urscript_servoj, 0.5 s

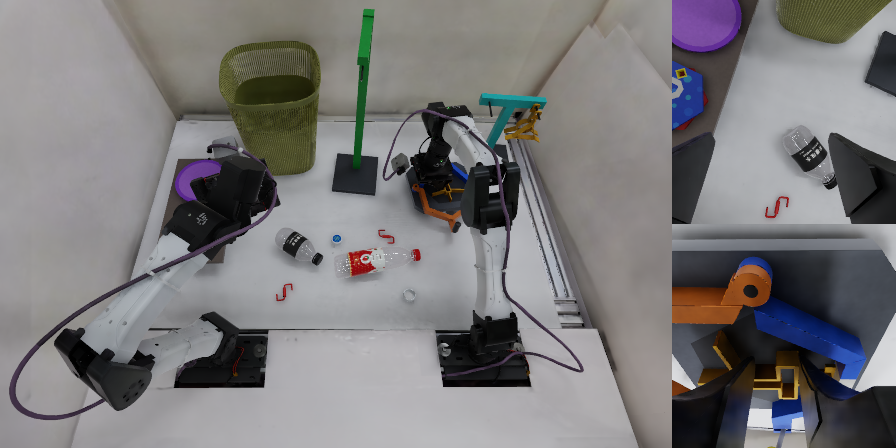R joints 9 140 128 -78 -4 -88, 467 -257 44, -4 7 -100, 99 13 -3, 36. L joints -33 58 65 -48 -37 -36, 271 236 263, 83 18 -53, 29 -95 12, 90. Camera -190 44 943, 50 -1 -87, -1 -100 0
servoj([0.1489, 2.4413, 2.2282, -1.3672, -0.0699, -1.5439]) # right
rq_move(153) # right
servoj([-0.5752, 1.0057, 1.1317, -0.8302, -0.6512, -0.6201]) # left
rq_move(0) # left

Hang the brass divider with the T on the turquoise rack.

servoj([0.1477, 2.3181, 2.0388, -1.2708, -0.0803, -1.5379]) # right
